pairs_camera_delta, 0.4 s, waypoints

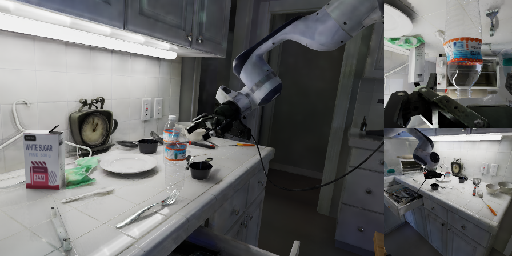R 8 23 797, -78 50 -38, 53 20 -82, 85. Camera 341, 7 -98 -19

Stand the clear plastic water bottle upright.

done
